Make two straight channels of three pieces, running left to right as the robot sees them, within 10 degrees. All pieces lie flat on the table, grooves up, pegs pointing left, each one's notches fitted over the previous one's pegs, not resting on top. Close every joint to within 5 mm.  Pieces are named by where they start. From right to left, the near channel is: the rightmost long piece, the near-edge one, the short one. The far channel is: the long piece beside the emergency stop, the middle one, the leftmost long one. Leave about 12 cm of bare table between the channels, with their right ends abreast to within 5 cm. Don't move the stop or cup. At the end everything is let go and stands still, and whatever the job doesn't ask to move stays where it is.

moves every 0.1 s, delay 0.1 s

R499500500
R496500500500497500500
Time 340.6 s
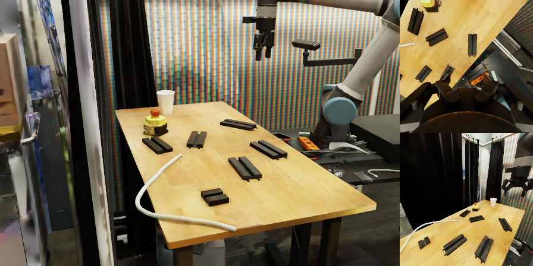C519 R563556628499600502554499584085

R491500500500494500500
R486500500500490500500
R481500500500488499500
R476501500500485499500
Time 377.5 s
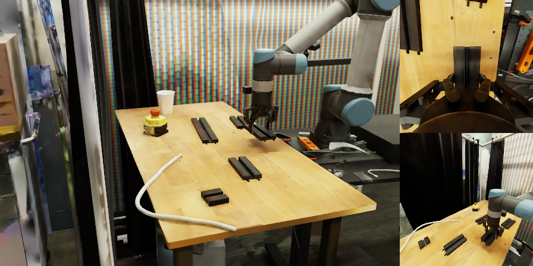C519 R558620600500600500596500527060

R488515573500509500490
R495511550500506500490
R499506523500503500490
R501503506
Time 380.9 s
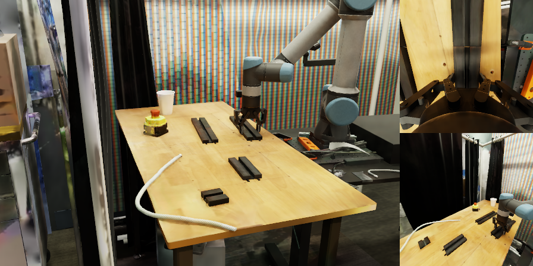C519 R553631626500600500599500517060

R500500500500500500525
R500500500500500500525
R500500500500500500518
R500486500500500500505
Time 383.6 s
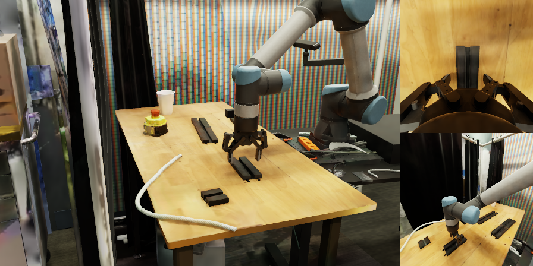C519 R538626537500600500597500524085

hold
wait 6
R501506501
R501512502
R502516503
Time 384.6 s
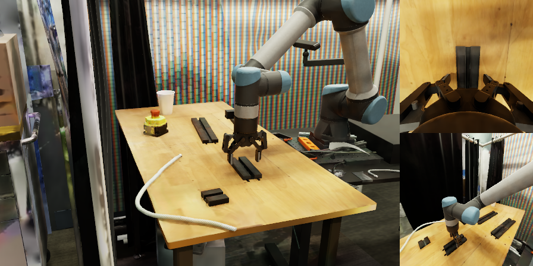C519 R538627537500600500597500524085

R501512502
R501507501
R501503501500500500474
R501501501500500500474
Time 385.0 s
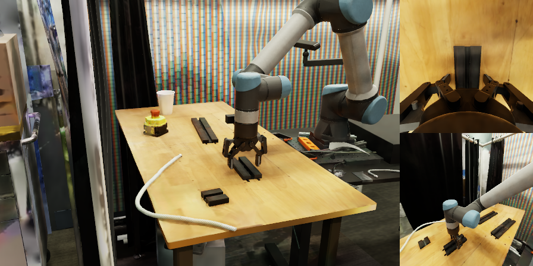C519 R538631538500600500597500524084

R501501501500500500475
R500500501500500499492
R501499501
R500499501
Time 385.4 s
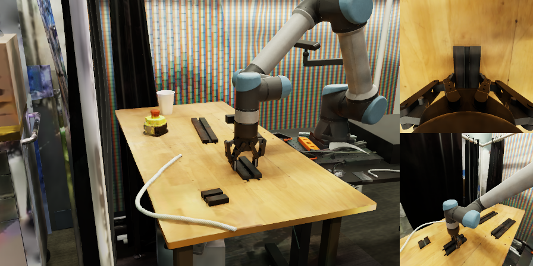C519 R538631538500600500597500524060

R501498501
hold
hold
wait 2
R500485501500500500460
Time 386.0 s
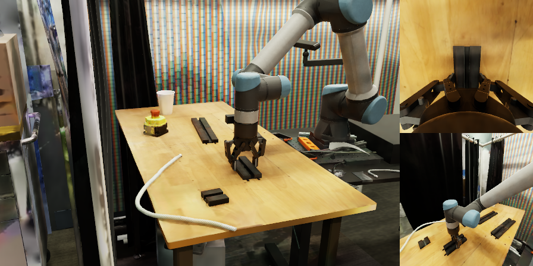C519 R538631538501600500597500524060

R500472501500500500460
R491463515500502501460
R482465530500503501490
R484478526500503501490
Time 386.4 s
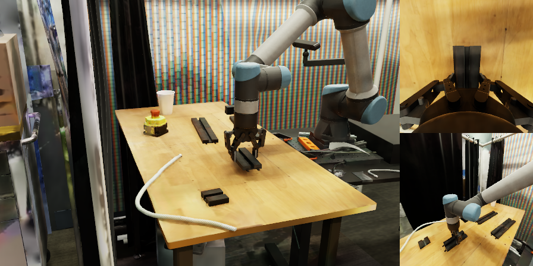C519 R537622541500600500597500523060

R493490512
hold
hold
hold
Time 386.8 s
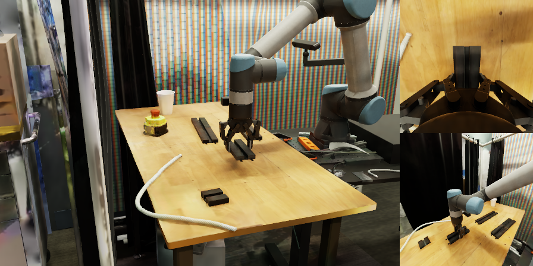C519 R534618545500600500598500521060

hold
R486505519
R458516563500502500490
R438526604500504500490
R447525601500504499490
R475515555
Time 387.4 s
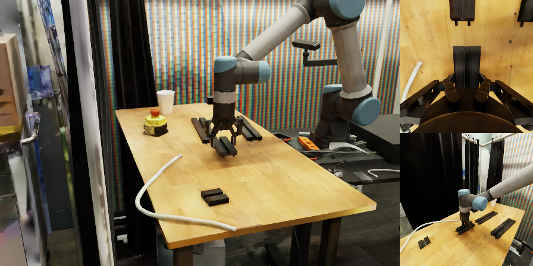C519 R519623569499600500598501518060

R494506515
R501503499
R501503500
R500502500
R500502500
hold
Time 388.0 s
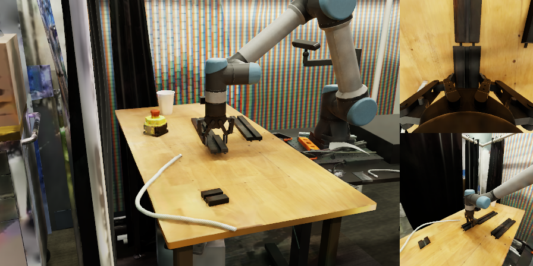C519 R515625578500600500598500518060

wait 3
R500503501
R500505502
R500506503
R500505503
R500504503
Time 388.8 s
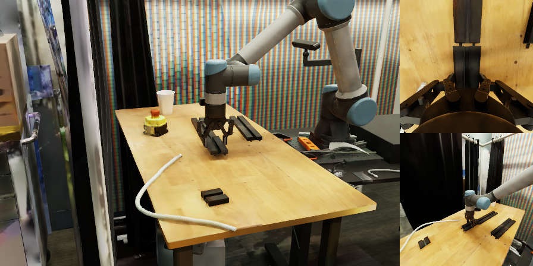C519 R515627579500600500598500518060

R500504502
R500504502
R500504502
R500503502
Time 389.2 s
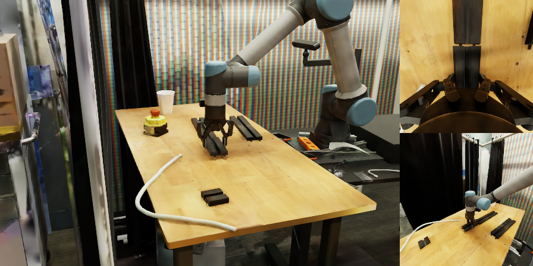C519 R515628579500600500598500518060

R500503502
R500503501
R500503501
R500503501
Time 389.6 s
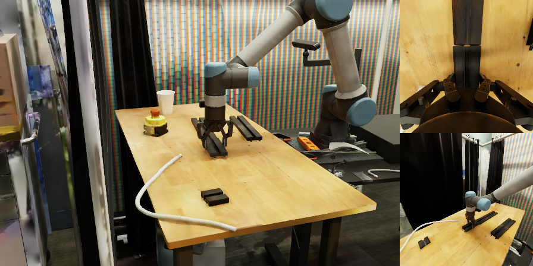C519 R515629580500600500598500518060

R501503502
R501503502
R500503502
R500503501
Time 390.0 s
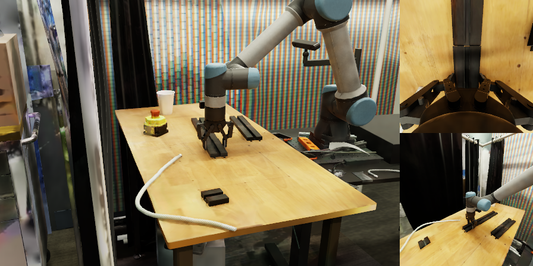C519 R515630580500600500598500518060

R500503501
R500502501
R500502501
hold
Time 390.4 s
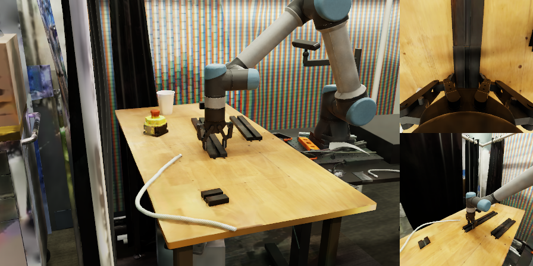C519 R515631581500600500598500518060

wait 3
R500500501500501500525
R500500501500501500525
R500500500500501500525
R500500500500500500518
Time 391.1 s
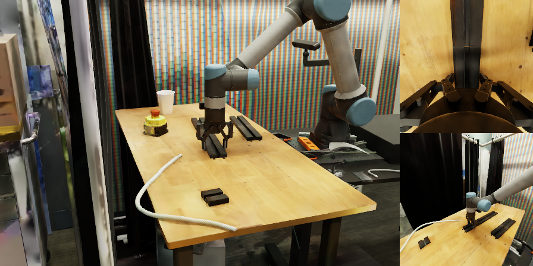C519 R515631581500600500599500517073

R500486500500500500505
R500472500
R500462482500492501500
R499463465500484501500
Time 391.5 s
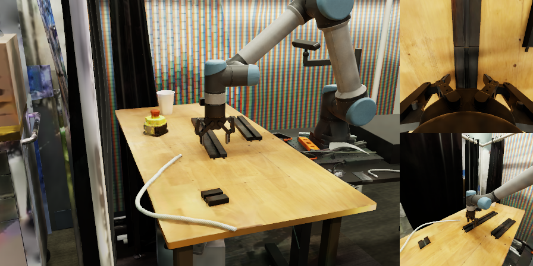C519 R515626581501600500598499518085

R499476469500486501500
R499488486500494500500
R500498499
R499497499
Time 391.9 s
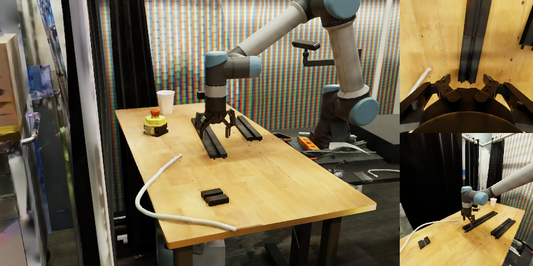C519 R515619573501600500595500531085

R499498499
R499498499
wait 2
R499499498500499500500
R496499491500494500500
R492499480500488500500
R488500469500481500500
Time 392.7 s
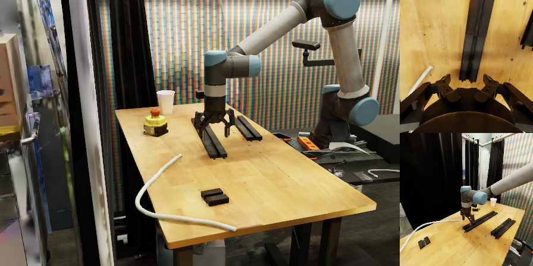C519 R514618570500600500594500535085

R486501459500475500500
R486503450500470500500
R487504442500466500500
R489505436500464500500
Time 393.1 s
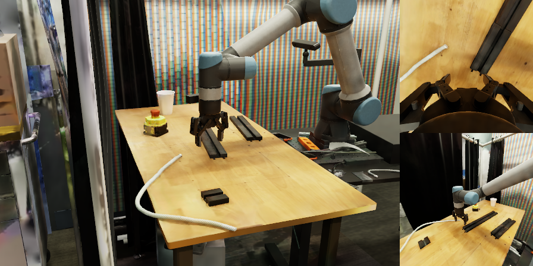C519 R509618555500600500578500562085

R491506431500461500500
R495508427500460500500
R500510425501459500500
R505511426501460499500
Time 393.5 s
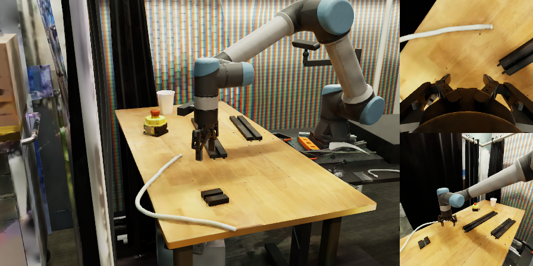C519 R506619533500600500545501589085

R509512429501462499500
R512513433500464499500
R514513439500467500500
R515512447500471500500
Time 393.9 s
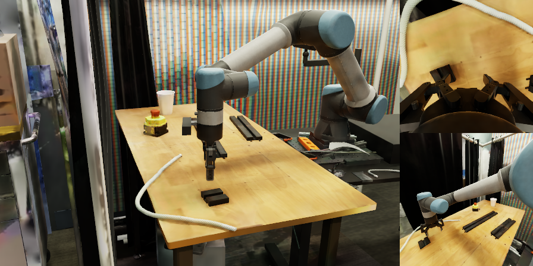C519 R508622507500600500498500600085

R514511457500477500500
R512509468500483500500
R508507480500489500500
R504505491500495499500
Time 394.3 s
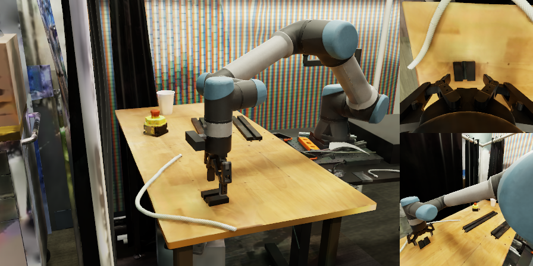C519 R514625489500600500465500594085

R501504498
R501503500
R500503501
R500503501
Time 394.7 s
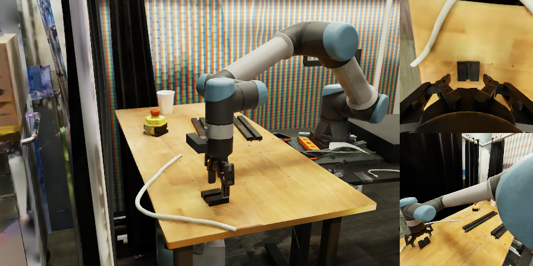C519 R514626488500600500463501593085

R500502501
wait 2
R501507502
R501512503
R501516504
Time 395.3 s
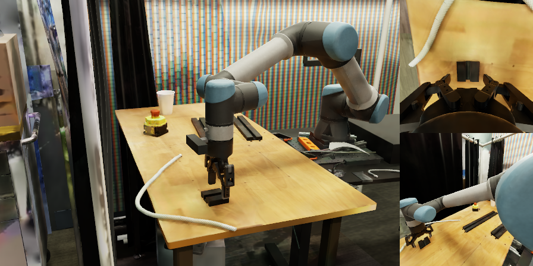C519 R514628488500600500463500593085

R500511503
R500506502
R500503501
R500502500500500500474
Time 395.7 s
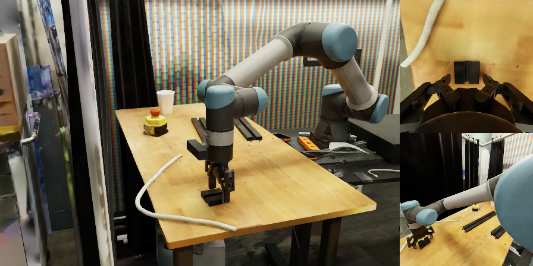C519 R515631489500600500463500593085

R500502500500500500474
R500501500500500500475
R500500500500500500492
R500499500
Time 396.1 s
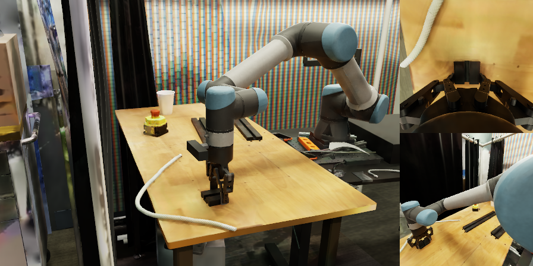C519 R515631489500600500463500593060

hold
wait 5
R500485500500500501460
R500471500500500501460
R506462516500508500460
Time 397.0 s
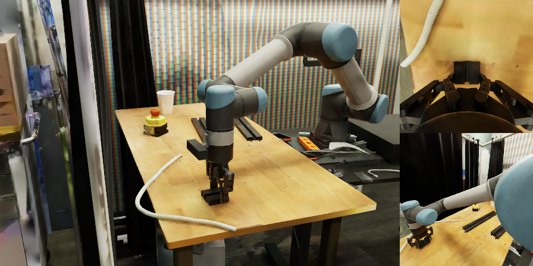C519 R515629489500600500463500593060

R513463532500516500490
R511475528500514500490
R504487511500506501490
R499496499
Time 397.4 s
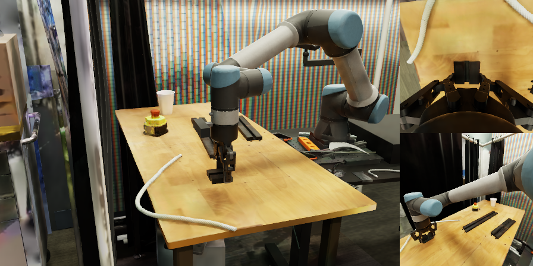C519 R518619497501600500476500597059

hold
hold
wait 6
R499499504500502500490
R498498516500507500490
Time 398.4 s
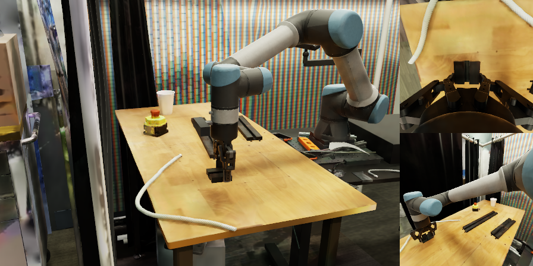C519 R518618497500600500476500597059

R496496533500514500490
R496495551500521500490
R497494566500527500490
R502494578500532500490
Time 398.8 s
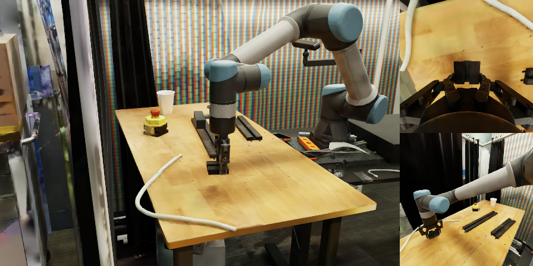C519 R517617507500600500490500600059

R509495588500537500490
R517498593500540500490
R526501596500542500490
R535505594500542500490
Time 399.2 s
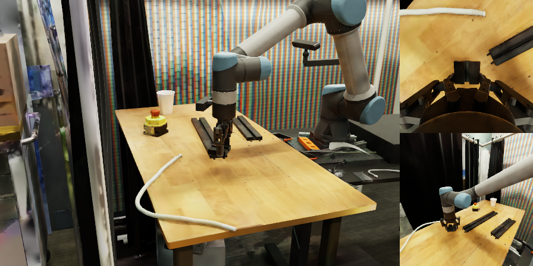C519 R522616542501600500540499591059

R543508590500542500490
R548512582500541500490
R551514573500539501490
R552516562500536501490
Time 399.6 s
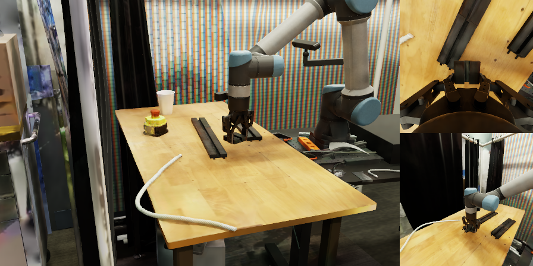C519 R537619574501600500581499559059

R549516551500532500490
R542515540499526500490
R532512528499520500490
R520508517500512500490
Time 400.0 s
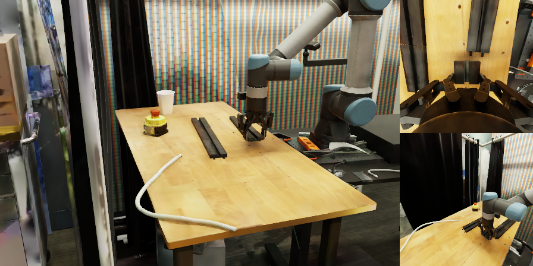C519 R555624591500600500597500524059

R509503507500505499490
R502501502
hold
hold
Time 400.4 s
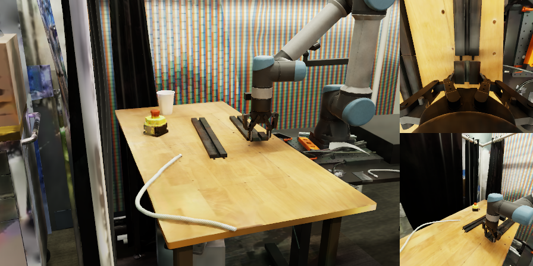C519 R558625594500600500599500517059

hold
R499503501
R499505502
R500506503
R500506503
R500506502
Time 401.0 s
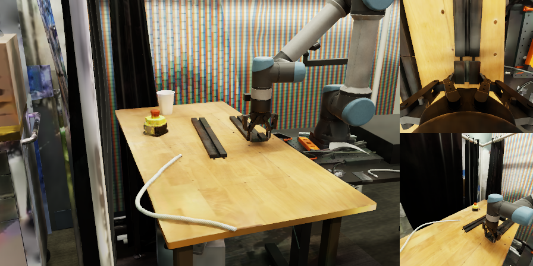C519 R558627595500600500599500517059

R500506502
R501505502
R501505502
R500504501
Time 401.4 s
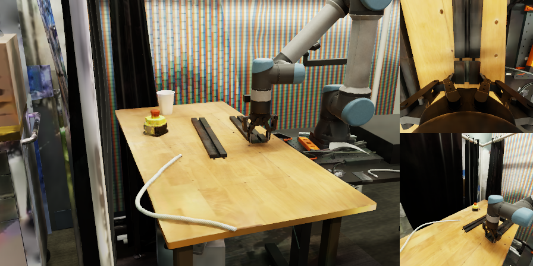C519 R558628596500600500599500517059

R500504501
R500503502
R500504502
R500504502
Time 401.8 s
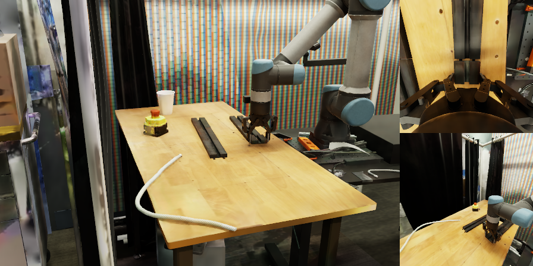C519 R558629596500600500599500517059

R500504501
R501503501
R501504501
R501504502
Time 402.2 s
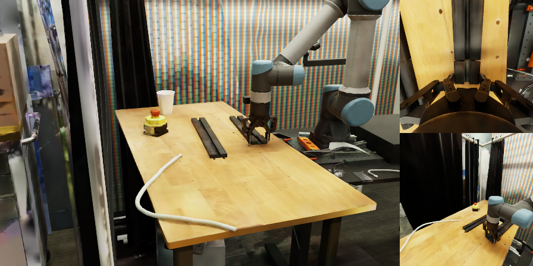C519 R558630597500600500599500517059

R500504502
R500504502
R500503501
R500502501
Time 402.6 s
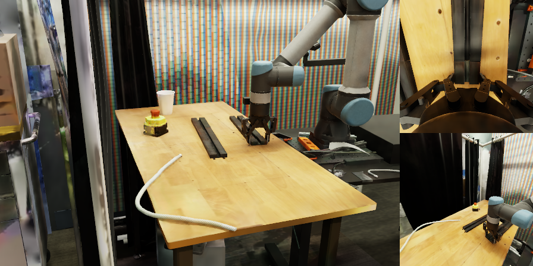C519 R558631597500600500599500517059

R501502500
hold
hold
hold
